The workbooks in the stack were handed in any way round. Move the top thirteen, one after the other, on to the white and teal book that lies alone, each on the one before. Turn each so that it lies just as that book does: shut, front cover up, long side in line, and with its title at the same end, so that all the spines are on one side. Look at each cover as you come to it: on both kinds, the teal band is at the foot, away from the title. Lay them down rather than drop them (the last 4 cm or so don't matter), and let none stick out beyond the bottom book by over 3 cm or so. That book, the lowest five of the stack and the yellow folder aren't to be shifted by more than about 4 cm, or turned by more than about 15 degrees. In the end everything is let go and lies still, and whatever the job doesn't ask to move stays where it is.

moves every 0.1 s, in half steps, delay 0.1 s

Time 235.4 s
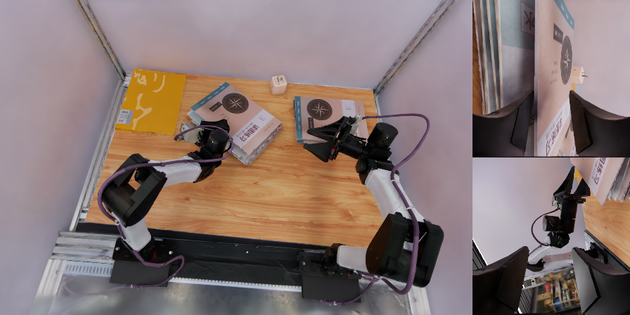C566 R555668343417517554503596474059 L485701370491537592530413538043

L424472421504500498500
L443454444
L460448466
L473480481488500509500
L477520483481502515500
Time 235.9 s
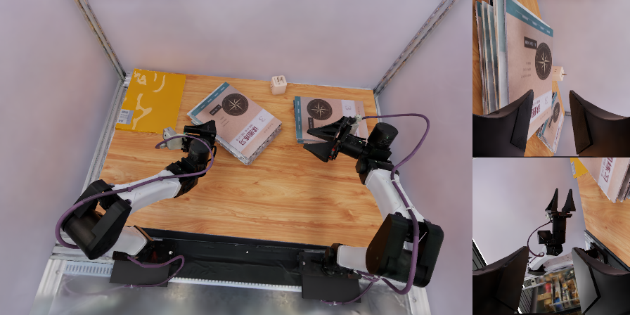C566 R555668343417517554503596474059 L478684362493527596522406528043

L479550483479502519500
L479560483477502519500
L481554483479502517500
L481554483481502517500
L483548485483502515500
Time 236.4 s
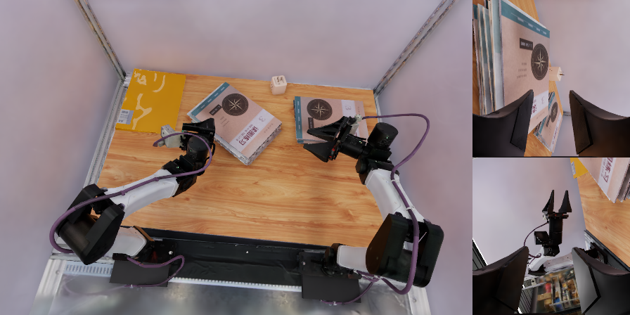C566 R555668343417517554503596474059 L477685362493530595524408531043

L487540487485502513500
L489534486488500511500
L491526488492500506500
L494516492
L498506496
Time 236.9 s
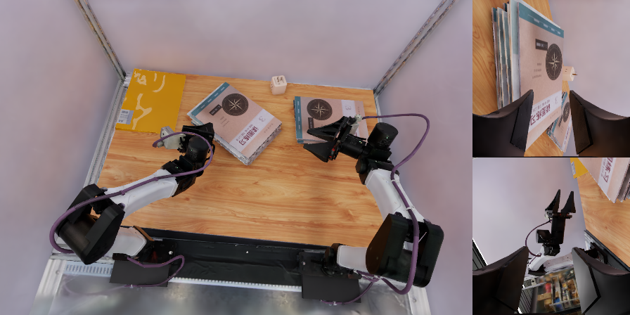C566 R555668343417517554503596474059 L476690360492536593530412537043

L500496500
L502492502
L502492502
L502492502
L502492502
L500494502
L500494502
L502494502
L502496502
L500496502
hold
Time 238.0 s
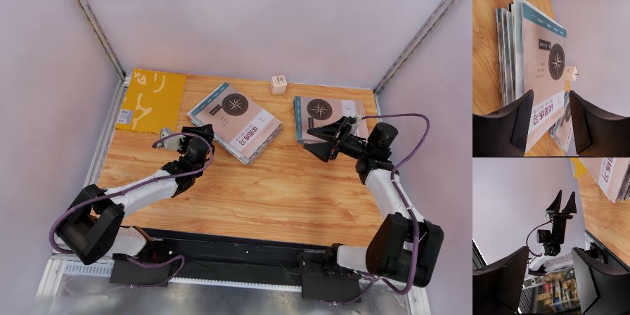C566 R555668343417517554503597474059 L476690360492535593529412536043

hold
hold
hold
hold
hold
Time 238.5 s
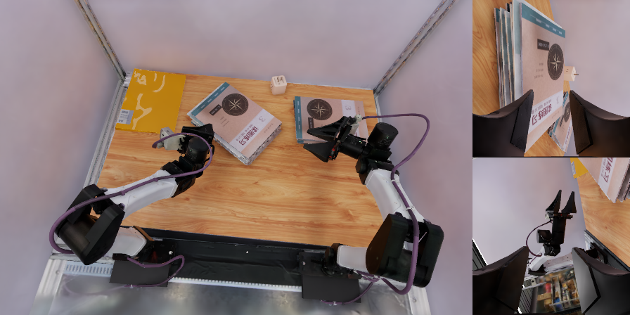C566 R555668343417517554503597474059 L476690360492535593529411536043

hold
hold
hold
hold
hold
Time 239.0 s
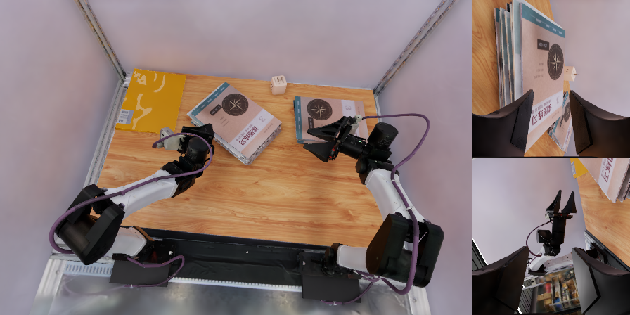C566 R555668343417517554503597474059 L476690360492535593529411536043

hold
hold
hold
hold
hold
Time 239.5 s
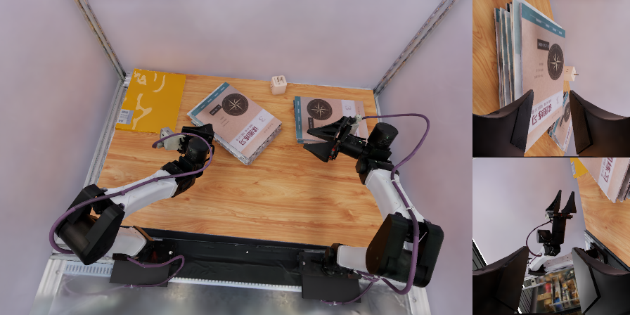C566 R555668343417517554503597474059 L476690360492535593529411536043

done
